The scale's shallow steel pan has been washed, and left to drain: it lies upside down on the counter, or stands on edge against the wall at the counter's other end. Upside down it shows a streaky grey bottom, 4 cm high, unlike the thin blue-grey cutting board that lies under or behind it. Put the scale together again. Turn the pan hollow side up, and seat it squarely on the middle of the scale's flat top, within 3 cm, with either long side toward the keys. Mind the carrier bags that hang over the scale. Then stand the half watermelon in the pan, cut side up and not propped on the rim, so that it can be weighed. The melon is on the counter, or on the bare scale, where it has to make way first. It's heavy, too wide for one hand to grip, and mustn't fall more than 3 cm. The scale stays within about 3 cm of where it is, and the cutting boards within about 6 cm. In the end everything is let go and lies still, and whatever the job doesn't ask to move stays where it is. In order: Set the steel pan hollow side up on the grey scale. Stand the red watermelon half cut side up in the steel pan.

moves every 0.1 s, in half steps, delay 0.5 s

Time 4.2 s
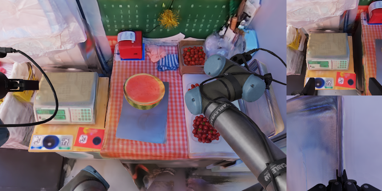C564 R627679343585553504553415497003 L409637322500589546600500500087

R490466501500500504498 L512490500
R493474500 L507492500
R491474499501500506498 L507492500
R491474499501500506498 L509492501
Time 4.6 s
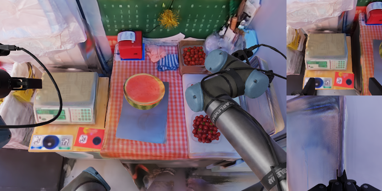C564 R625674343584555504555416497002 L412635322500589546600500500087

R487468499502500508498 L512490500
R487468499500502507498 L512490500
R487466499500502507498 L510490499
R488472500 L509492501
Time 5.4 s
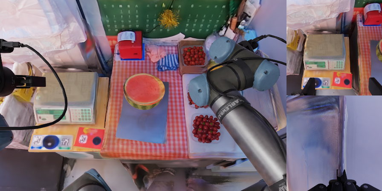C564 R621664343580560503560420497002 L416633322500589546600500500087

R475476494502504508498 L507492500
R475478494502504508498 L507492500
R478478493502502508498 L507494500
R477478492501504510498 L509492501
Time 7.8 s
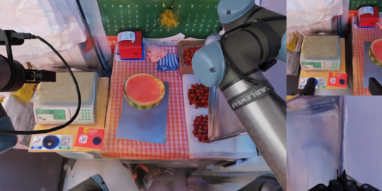C564 R595643335555583495582444485002 L426626322500589546600500500087

R475480491502504508498 L509492501
R473480490501504510498 L507492500
R472480492501504510498 L509492501
R473480490501506510498 L509492501
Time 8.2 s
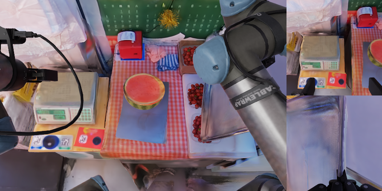C564 R590640333550586493585450483002 L427625322500589546600500500087

R474480493502506508498 L509492501
R475482491501504510498 L507494500
R477482492501504510498 L507494500
R483488494500502507498 L504494500
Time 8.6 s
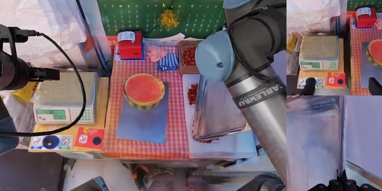C564 R586637332545589493587455480002 L429624322500589546600500500087

R484488495501502506498 L504494500
R484488495501502506498 L504496500
R483486494501504506498 L504496500
R484488495501502506498 L504496500
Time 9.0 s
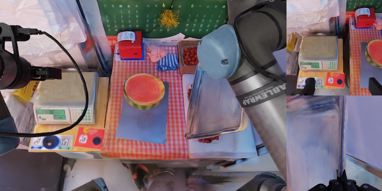C564 R581633330539592492589460477002 L430623322500589546600500500087

R486490496501502506498 L504494500
R488490497 L504496500
R489490498500502504498 L503496502
R491490496 L502496501
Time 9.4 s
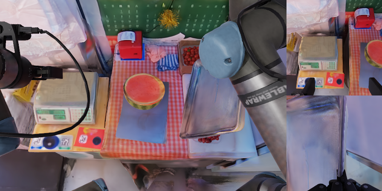C564 R578631329535593491590464476002 L431622322500589546600500500087

R491494496500502504498 L502496501
R492492497 L503496499
R492494497502502504498 L503496499
R494492498 L503496499
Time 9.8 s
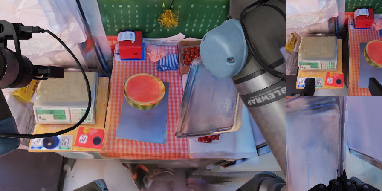C564 R576630328533594491591466474002 L432622322500589546600500500087

R492494497
R494494498501502503498
R494496498 L502498501
R497496498
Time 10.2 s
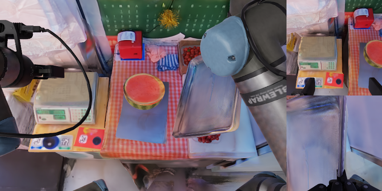C564 R574629328531595491591468474002 L433621322500589546600500500087

R495496497
R494494498501500503498 L500498500
R494494498 L502498501
R496494500
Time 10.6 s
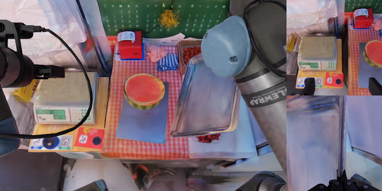C564 R573628327530595491591469473002 L433621322500589546600500500087

R497496498501502503498 L503498499
R495494497
R495494497
R496494500
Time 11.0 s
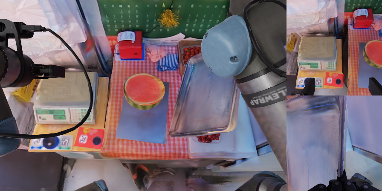C564 R572627327529595491591470472002 L433621322500589546600500500087

hold
hold
hold
hold
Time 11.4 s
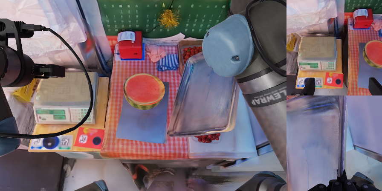C564 R571627327528596491591471472002 L433620322500589546600500500087

R491504503
R467516514505502503498
R429534528508506505498
R390554538513510509498
R352570540515512510498
R322586535517514514498
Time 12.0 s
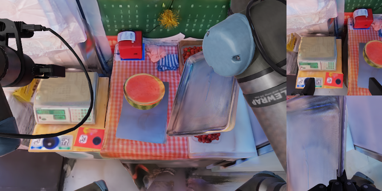C564 R571626327527596491591471472002 L433620322500589546600500500087

R299596520518516516498
R285602501518516521498
R276606479515518521498
R275608454511518524498
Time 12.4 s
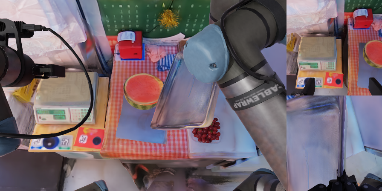C564 R556633332523597496591477466002 L433620322500589546600500500087

R281608430507518526498
R297602412504516527498
R316596398501516524498
R344584392499514523498
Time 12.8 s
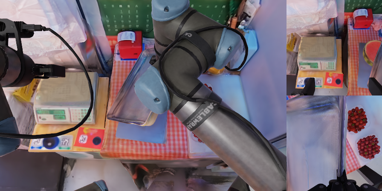C564 R519650335512599505589491455002 L433620322500589546600500500087

R371572393496512521498
R402558405496510517498
R429544426495508511498
R458528454497504508498
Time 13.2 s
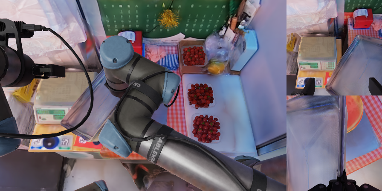C564 R480670322497600509583508445002 L433620322500589546600500500087

R484514480
R498504496
hold
hold
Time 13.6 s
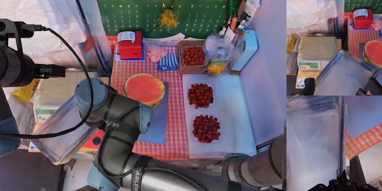C564 R457682304485599508577517439002 L433620322500589546600500500087

hold
R490504508501504498498
R463516531506514499498
R428538563514528497498
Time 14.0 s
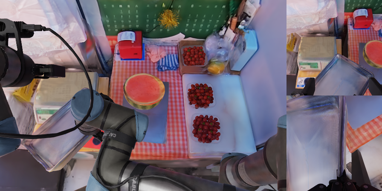C564 R453685299483598507576518438002 L433620322500589546600500500087

R393562593520542499498
R368584612526552500498
R355606625531558503498
R357626626534560506498
R366640623534560510498
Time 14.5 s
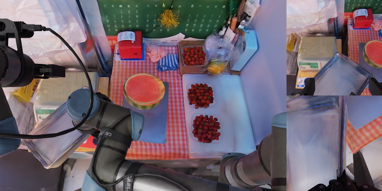C564 R450687303484598510573519434002 L433620322500589546600500500087

R380644613535558516498
R402642596532552516498
R424628577531544515498
R449602557523534512498
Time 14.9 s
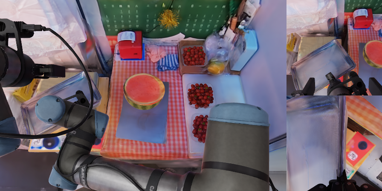C564 R426703323490594531548532418002 L433620322500589546600500500087

R470564535516520508498
R487528516507510504498
R495506504
hold
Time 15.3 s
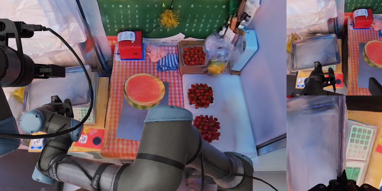C564 R405728343497585553514553416002 L433620322500589546600500500087

hold
hold
hold
hold
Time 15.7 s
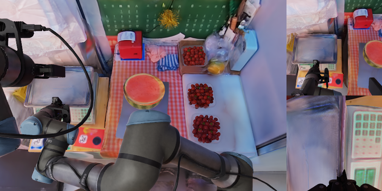C564 R400739349501580560501560420002 L433620322500589546600500500087

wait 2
R501508510
R500516519497500498498
R499520528
R499520528494500498498
R498520525
R498520525494500498498
R500520526
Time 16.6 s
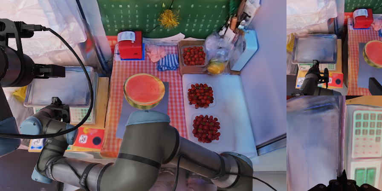C564 R399740349501580560501560420002 L433620322500589546600500500087

R499520528494500498498
R501520517
R500518507
R502518501
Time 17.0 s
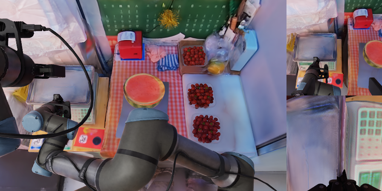C564 R399744354501581558501558419002 L433620322500589546600500500087

R502520501
R502514501500500500529
R500506500500500500529
R502502501500500500528
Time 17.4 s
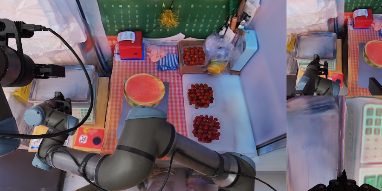C564 R398747358502583556502556417002 L433620322500589546600500500087

R502502501500500500516
hold
hold
hold
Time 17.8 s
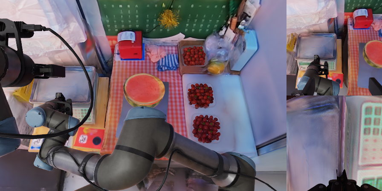C564 R398750358502583556502556417008 L433620322500589546600500500087

hold
hold
hold
hold
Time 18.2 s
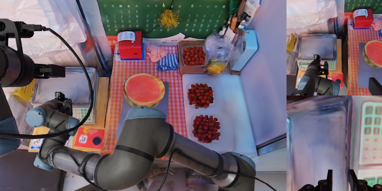C564 R398750358502583556501556417030 L433620322500589546600500500087

hold
R500490493
R500480486
R499470480
R496472483
R498472484
R501472484
R500466481
R501472484
R505474484498504503505
R513476484498508506505
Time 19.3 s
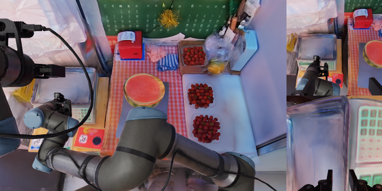C564 R399747355502583556502556417030 L433620322500589546600500500087

R516474482497510508505
R519474481497508508500
R517474480497508508500
R517474480497508508500
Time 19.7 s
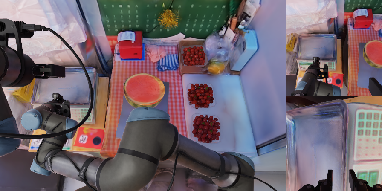C564 R399742353502583556501556417030 L433620322500589546600500500087

R516474482498508506500
R510480488498506503500
R510482488497506505506
R514482485497508505506
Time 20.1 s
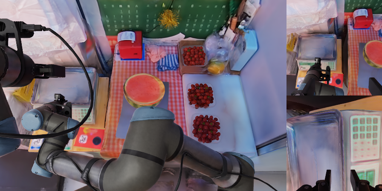C564 R403739350502584554495554416036 L433620322500589546600500500087

R519476481497510508506
R521476482497510508500
R519476481497508508500
R518474483497508508500
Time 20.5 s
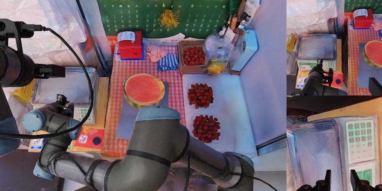C564 R406736347502585553489553416036 L433620322500589546600500500087

R519474481498510506500
R513480487498508506500
R514482485497506505506
R514480485497506505506
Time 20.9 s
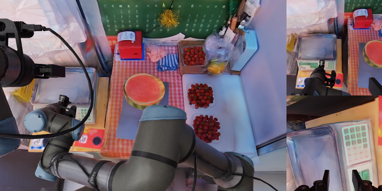C564 R410733344502586551482550415042 L433620322500589546600500500087

R521476482497510508505
R520476484497510508500
R519478481497510508500
R519476481497508505500
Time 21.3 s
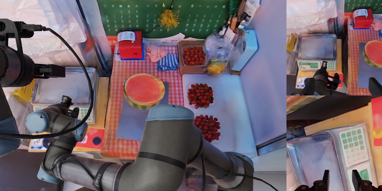C564 R413730341501587550476548416042 L433620322500589546600500500087

R519476481498510506500
R513480487498506506500
R513482487498508506506
R515480484497508505506
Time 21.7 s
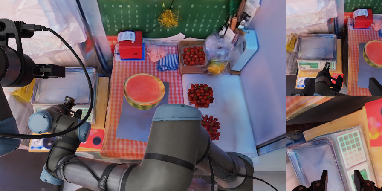C564 R417727338500588548470546416047 L433620322500589546600500500087

R521476482496510507506
R519476481497508508500
R521478482497508508500
R521478482497510508500
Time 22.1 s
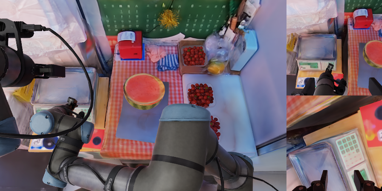C564 R420724336500589546464543417047 L433620322500589546600500500087

R519476481496510507500
R513482487497506505500
R513482487500506504505
R517482485498508506505
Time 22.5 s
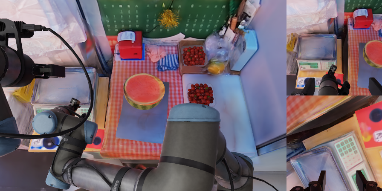C564 R424721333499590545458540419054 L433620322500589546600500500087

R519476481497510508505
R519476481496510507500
R521478482498510506500
R521478482498510506500
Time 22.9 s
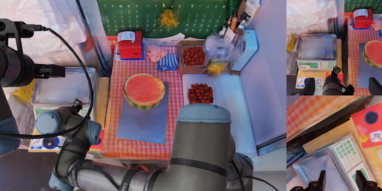C564 R427718330498590543452537420054 L433620322500589546600500500087

R521478482497508508500
R513482487497506505500
R514482485497506505506
R515482484497508505506
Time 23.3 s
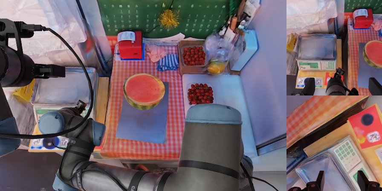C564 R431715327497591541446534423058 L433620322500589546600500500087

R519476481497510508506
R521478482497510508500
R521476482498508506500
R521478482498508506500
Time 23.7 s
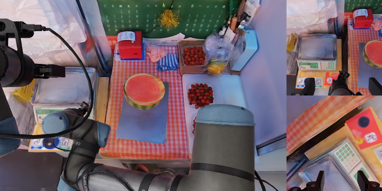C564 R434712324496592540441530425059 L433620322500589546600500500087

R519478481497510505500
R514484485497508505500
R514482485497506505506
R517482485498506506506
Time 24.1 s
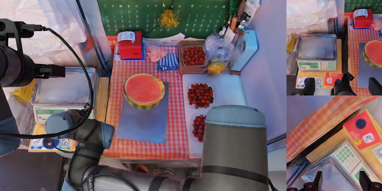C564 R438709322495592539436527428064 L433620322500589546600500500087

R521478482497510508505
R521478482497510508500
R521478482496510507500
R519478481497508508500
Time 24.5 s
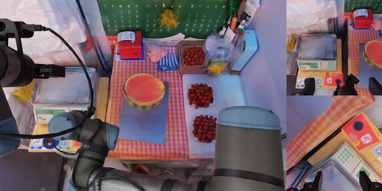C564 R441706319494593537431523431065 L433620322500589546600500500087

R519478481497510508500
R514484485498506506500
R516482486498508503506
R517482485497506505506
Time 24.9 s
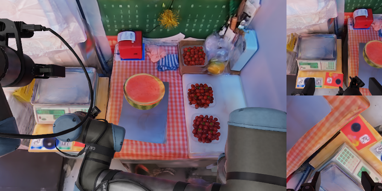C564 R445703316493593536427519435070 L433620322500589546600500500087

R521478482497510505506
R521480482497508508500
R521480482498510506500
R521478482497510508500
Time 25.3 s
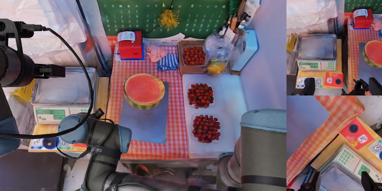C564 R448700313491593535423515438070 L433620322500589546600500500087

R519478481496510507500
R514484485497506505500
R514484485497506505506
R517482485498508506506
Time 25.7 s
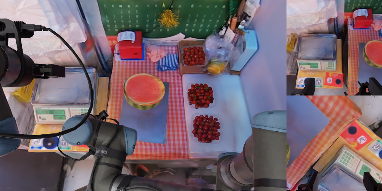C564 R452697310490594534419512443076 L433620322500589546600500500087

R521478482497510508505
R521480482498510506500
R523480484497508505500
R522480481497508505500
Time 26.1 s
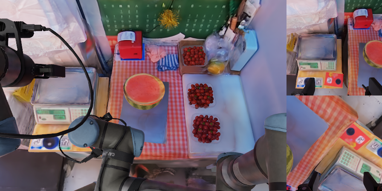C564 R455694308488594532416508447076 L433620322500589546600500500087

R521478482496508507500
R514484485498508506500
R515484488498508506506
R517484485498508506506
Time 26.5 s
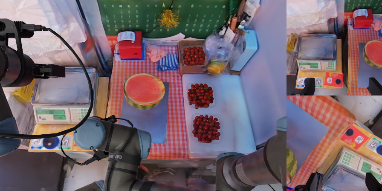C564 R459691305486594532412504452082 L433620322500589546600500500087

R523480484497508505506
R522480481497508505500
R521480482496510507500
R521478482497510508500
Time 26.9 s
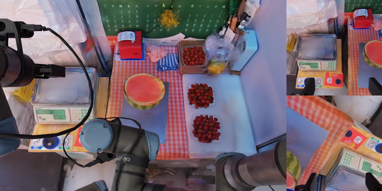C564 R462688302485594531410500456082 L433620322500589546600500500087

R521480482497510508500
R516484486500506504500
R509492494
R501496498
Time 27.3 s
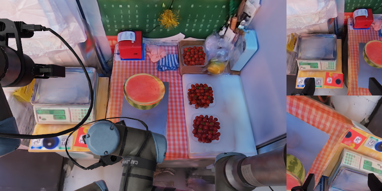C564 R466685299483594530408496461087 L433620322500589546600500500087

hold
hold
hold
R501500503499502502500
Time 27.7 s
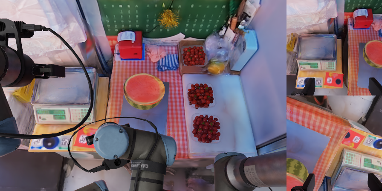C564 R469682297481594529406492466087 L433620322500589546600500500087

R505504510495510504500
R510512521492522509500
R519520534487534513500
R524526544484546518500
R532532554479556522500
R539536561477564525500
R548538566473570528500
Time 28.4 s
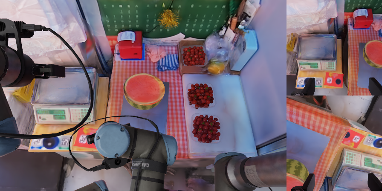C564 R470682298481594529405490470087 L433620322500589546600500500087

R553536572472574529500
R559536574470578531500
R565536576469582533500
R572534573468584534500
